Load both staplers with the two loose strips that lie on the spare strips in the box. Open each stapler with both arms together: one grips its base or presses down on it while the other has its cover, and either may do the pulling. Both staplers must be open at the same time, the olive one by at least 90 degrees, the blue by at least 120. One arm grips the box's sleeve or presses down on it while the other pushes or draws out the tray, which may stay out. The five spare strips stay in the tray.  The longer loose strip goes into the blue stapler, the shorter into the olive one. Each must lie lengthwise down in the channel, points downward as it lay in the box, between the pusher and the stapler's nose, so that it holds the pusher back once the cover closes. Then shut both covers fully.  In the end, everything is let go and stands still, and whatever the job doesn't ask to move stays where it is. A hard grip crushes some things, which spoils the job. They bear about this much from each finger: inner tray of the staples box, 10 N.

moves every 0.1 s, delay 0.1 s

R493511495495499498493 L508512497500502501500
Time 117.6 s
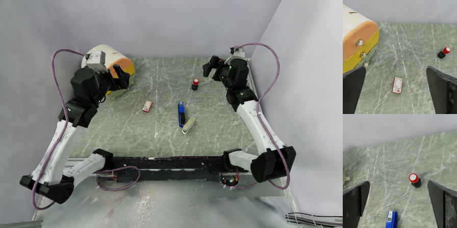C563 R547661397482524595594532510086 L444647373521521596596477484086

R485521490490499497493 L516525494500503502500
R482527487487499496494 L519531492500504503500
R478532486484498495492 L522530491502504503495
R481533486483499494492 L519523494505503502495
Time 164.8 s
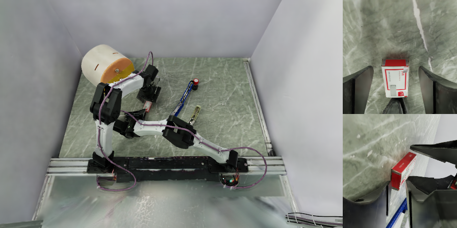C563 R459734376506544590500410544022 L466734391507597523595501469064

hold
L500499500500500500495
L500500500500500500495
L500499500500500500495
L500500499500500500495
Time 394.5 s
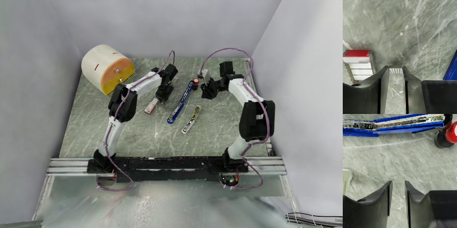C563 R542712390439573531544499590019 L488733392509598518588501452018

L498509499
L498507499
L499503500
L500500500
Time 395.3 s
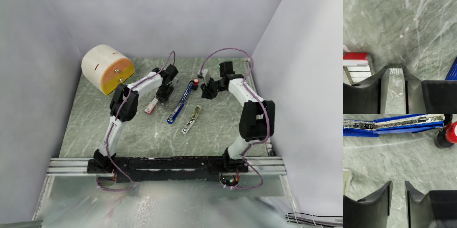C563 R542712390439573531544499590019 L488735392508598516588501453018

L500500500500500499514
L500500500500500499512
L500500500500500499509
hold
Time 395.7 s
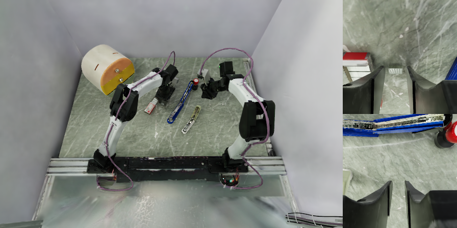C563 R542712390439573531544499590019 L488735392508598516588501453030

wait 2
L500492501502500499500
L501485502504500498500
L502477504505500496500
L503468505507500495500
L504468506507500495500
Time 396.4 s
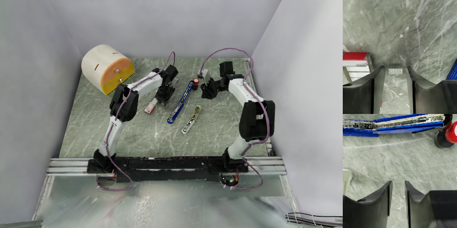C563 R542712390439573531544499590019 L488735391507598516588501453030

L503469506507500495500
L503474505506500496500
L502479504505500497500
L502481504504500497500
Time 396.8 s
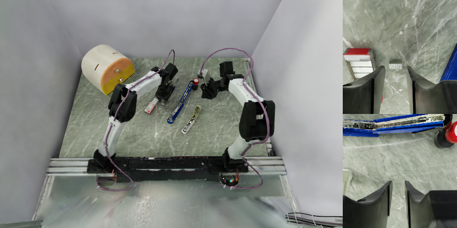C563 R542712390439573531544499590019 L488732392509598518588501453030

L502481504504500497500
L502482503504500497500
L501486503503500498500
L501492502
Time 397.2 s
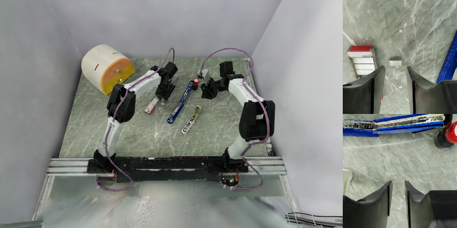C563 R542712390439573531544499590019 L489727393512597522588500453030

hold
L500505500
L500506500
L500505500
L500505500
L500505500
L500505500
L499505500
L500505500
L500505500
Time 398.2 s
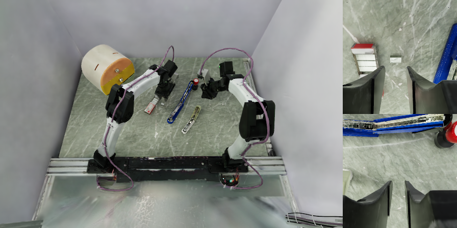C563 R542712390439573531544499590019 L489726393512597522588500453030

L500504500
hold
hold
hold
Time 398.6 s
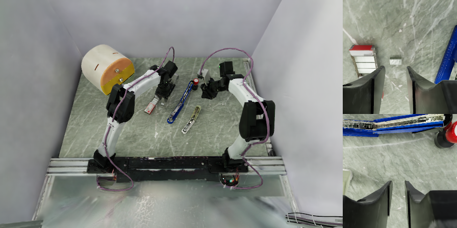C563 R542712389439573531544499590019 L489727393511597521588500453030

hold
R487490500500500499500 L490490491
R475480499 L480482481
R462476500500501498500 L470477472
R454474501500502498500 L466468469503500498500
R457478501500503497500 L468463476505500496500
R460486501499505497500 L468467478506501496500
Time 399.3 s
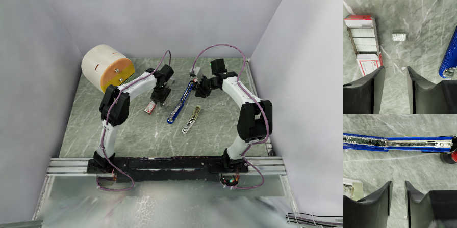C563 R529706389439573529541499591019 L480723382509598518588501453030

R460491503499506497500 L468476477505501497500
R460497504499506497500 L468484474503502498500
R457502506499506497505 L467485472502502498500
R455504508500506497505 L467484472503501498500
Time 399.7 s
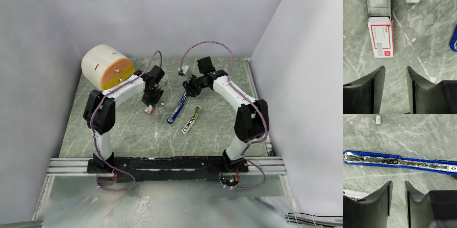C563 R516705387441576528542500591019 L470718374509598520588501453030

R456503510502506498505 L467485473503501498500
R455504511503506498500 L467487471503502498500
R455506511503506498500 L466489470502502498500
R456507512503505499500 L466492470501502498500
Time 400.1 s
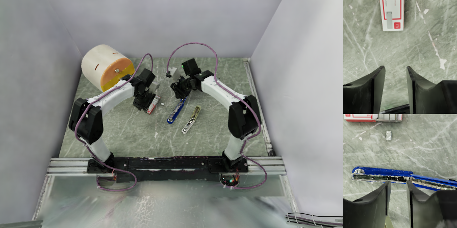C563 R503708386444578527544500590024 L460714366510597521589501454030

R457514512503505499500 L466496468
R461519511503505499500 L466500468
R465520511504505499500 L468504467
R473514511504505500500 L477504475
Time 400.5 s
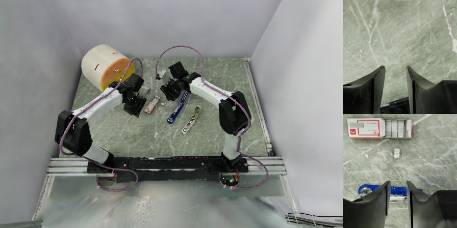C563 R492715386447580527545501589024 L450713357511597523589501454030

R480511512505504501500 L485503483
R485509514505504502500 L492504488499503499500
R487510514505503502500 L493505489
R489514510504503501500 L494504489
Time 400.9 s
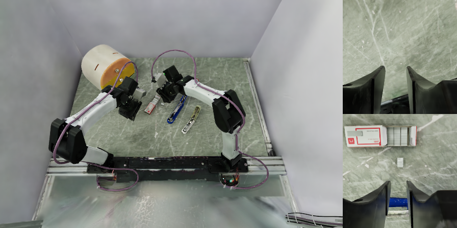C563 R489719388447580529547500588024 L447713355511597523589501453030

R490515507503502500500 L494503491
R492515504503502499500 L495502492
R493515503 L495503492
R495517502 L495503491
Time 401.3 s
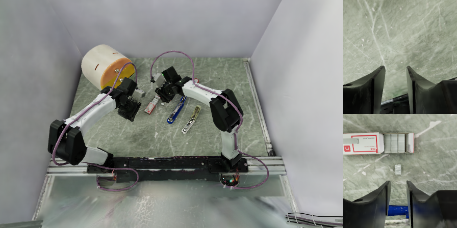C563 R487721389447579530548498588024 L446713354512597523588501453030

R495518501 L495503491
R496517501 L495503491
R496514501 L496503492
R496511501 L497503492
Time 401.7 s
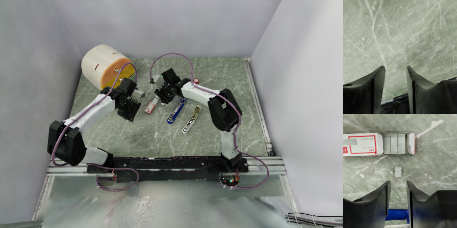C563 R486723389447579531548498588024 L446713354512597523588501453030

R497509501 L497503493
R497509501 L497503493
R497509500 L497502494
R498508500 L499501496
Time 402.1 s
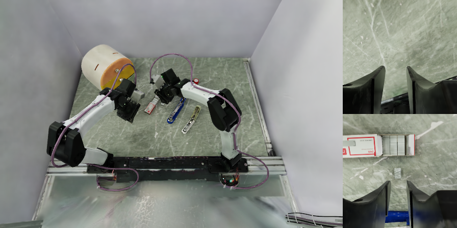C563 R486724389448579532549497587024 L445714352512597522588500453030

R499506500
R500502501
R500499502
R500498501
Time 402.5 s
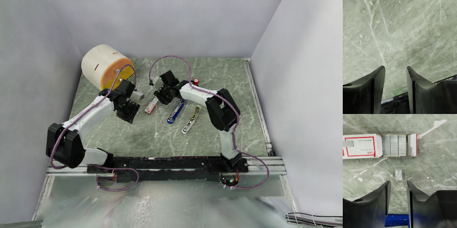C563 R486726389448579532549497587024 L445714352513597522588499452030

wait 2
R498503501499500499500
R495507502498500499500
R494508503
R493507504498499499500
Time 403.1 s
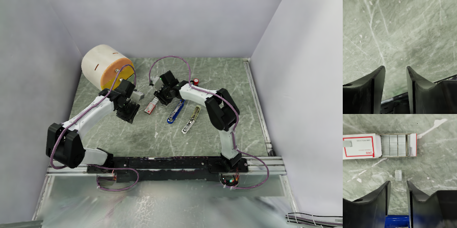C563 R486729389450581531549498587024 L445714352513597522588499452030

R492501505499499499500
R490496506
R492498504499499500500
R495501501
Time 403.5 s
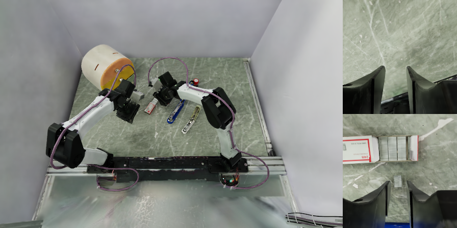C563 R484732390450581530549498587024 L445714352513597522588499452030

R497501500
R498498500
R497495501
R497494501
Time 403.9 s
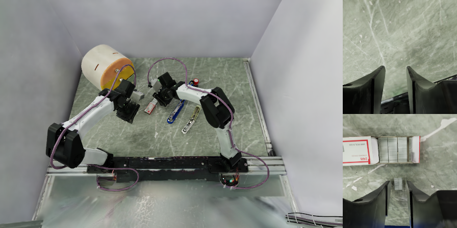C563 R484733390451582529549498587024 L445714352513597522588499452030

R497494501
R497494501
R497494501
R498496500
R499498499
R500501498
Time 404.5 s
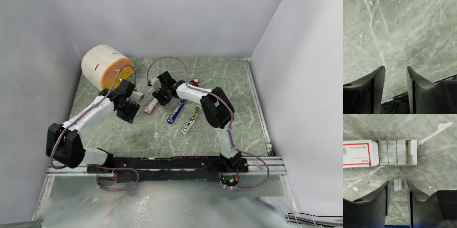C563 R484732391451582529549498587024 L445714352513597522588499452030

hold
hold
R499502499499500499500
R499504499
R500505499
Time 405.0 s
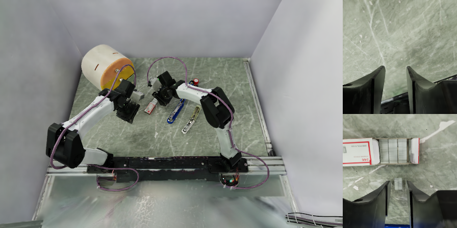C563 R483732390451582528549499587024 L445714352513597522588499452030

R501507498499500499500
R501505499
R501504499
R501503499
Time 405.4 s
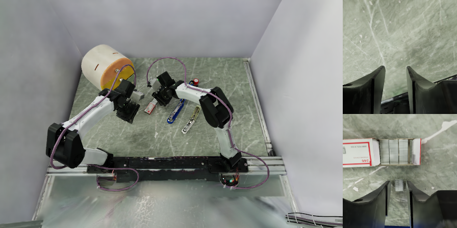C563 R483733390452583528549499587024 L445714352513597522588499452030

R501502500
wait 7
R501501500500500500495
R501501500500500500495
R501501500500500500495
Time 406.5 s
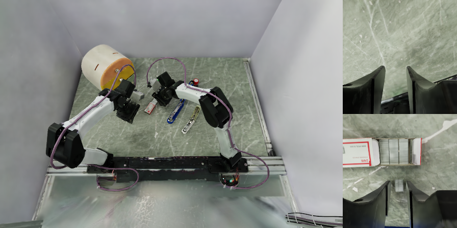C563 R483734390452583528549499587020 L445714352513597522588499452030

R501501500500500500494
R501501500500500500495
R501501500500500500494
R501501500500500500494
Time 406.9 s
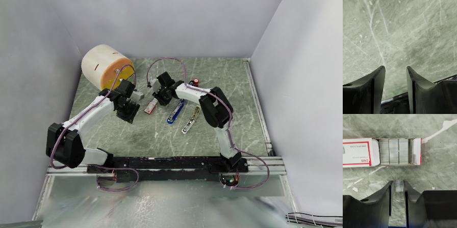C563 R483734390452583528549499587015 L445714352513597522588499452030

R501501500500500500495
hold
hold
hold
hold
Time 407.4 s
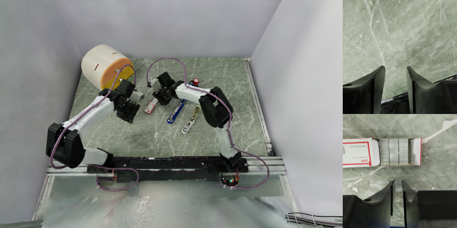C563 R483734390452583528549499587011 L445714352513597522588499452030

R500496500
R500492500501500501500
R500487501
R499483501502500502500
R499479502503500503500
R498475502504500503500
R498475502504500503500
R498475502504500503500
R498475502504500503500
R498475502504500503500
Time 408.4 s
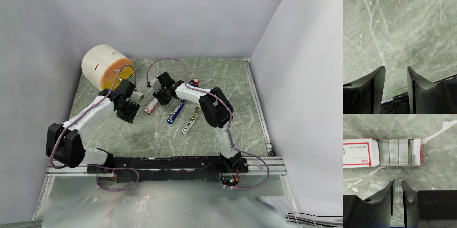C563 R483733390451583528549499587011 L445714352513597522588499452030

R498477502503500503500
R499485501
R501496500
R501505499
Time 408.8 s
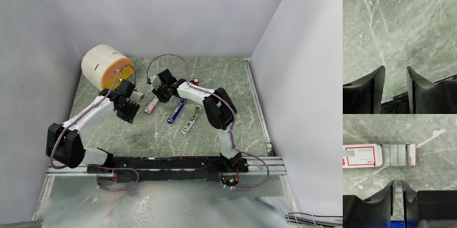C563 R483726391448579532549497587011 L445714352513597522588499452030

R501506499
R500505500
R500505501
R499504501
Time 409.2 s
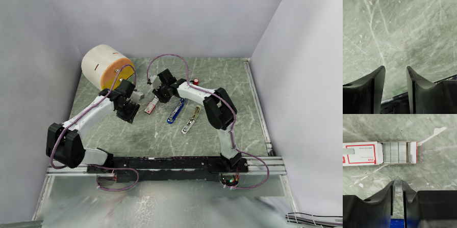C563 R483726390449580531549498587011 L445714352513597522588499452030

R499504502
R499504502
R499504502
R499504502
R499503501
R499500501
R499498502
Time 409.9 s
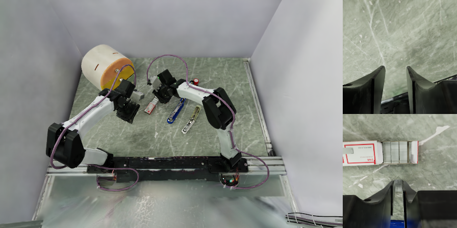C563 R483728390449581530549498587011 L445714352513597522588499452030

R499497502
R499498501
hold
hold
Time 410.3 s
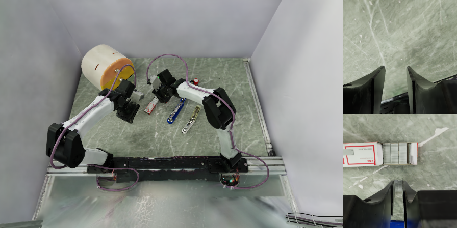C563 R483727391449581530549498587011 L445714352513597522588499452030

hold
R504497495500508500500
R507493490499515500500
R512490486498523499500
R514485481498526499500
R513476481500528500500
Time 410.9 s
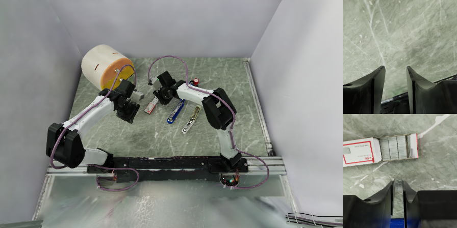C563 R484729388455583533560501580011 L445714352513597522588499452030

R514473482500530500500
R518476481499531499500
R521482480498532498500
R524486478497532497500
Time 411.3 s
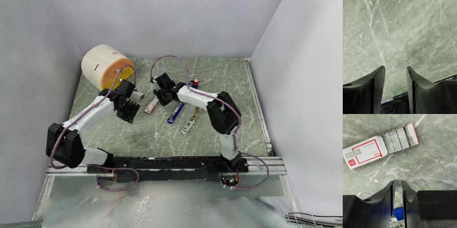C563 R485722384462582543578503562011 L445714352513597522588499452030

R525487477497532496500
R525486477497532496500
R526485477498532496500
R526484478498532496500
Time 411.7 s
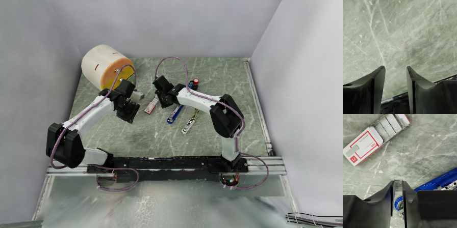C563 R489720378476585547592504539011 L445714352513597522588499452030

R526482479499532496500
R526479480499532497500
R524476482500532497500
R523473482501532497500
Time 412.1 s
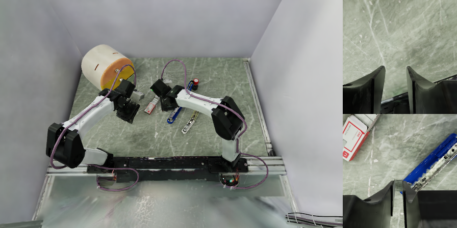C563 R493718372491588547599503514011 L445714352513597522588499452030

R524473482501532497500
R525477480501531496500
R527481480501531496500
R525490484501530495500
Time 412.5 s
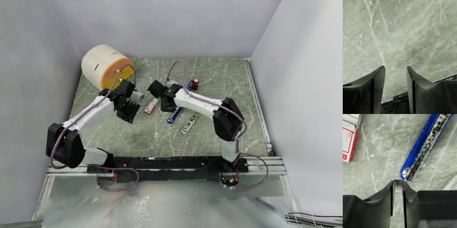C563 R495714367504589545599503486011 L445714352513597522588499452030

R522496488501527495500
R519501493501524495500
R517503496502516494500
R515507497501513493500
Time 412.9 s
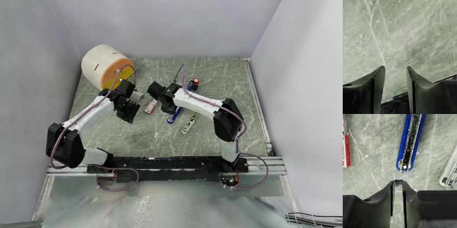C563 R497713365511590542593504465011 L445714352513597522588499452030

R514509498501512492500
R514509498501512492500
R513510498501512492500
R514509498501512492500
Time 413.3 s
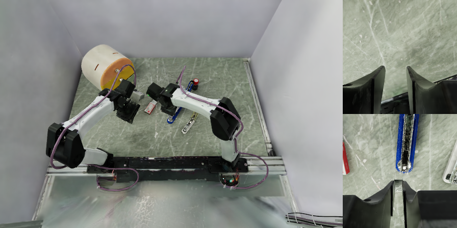C563 R498717365516591538589503455011 L445714352513597522588499452030

R513505499502509492500
R513502499502506492500
R513500499502503492500
R513498499502501492500
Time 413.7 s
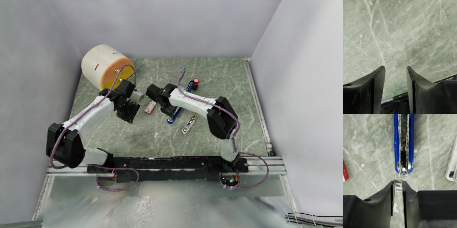C563 R498718365519591536586503449011 L445714352513597522588499452030

R513499499502501492500
R514499499502500492500
R512500498502500493500
R509500498502500495500
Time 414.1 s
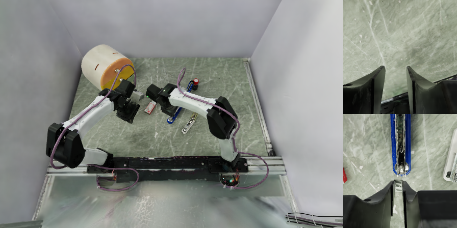C563 R500718365523590537585500448011 L445714352513597522588499452030

R506500499501500497500
R504501499
R503501499
R502502499
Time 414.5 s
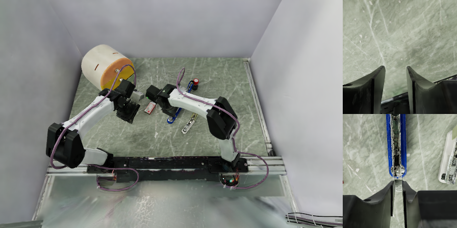C563 R501717365525589539586498448011 L445714352513597522588499452030

R501502499
R501502499
hold
hold
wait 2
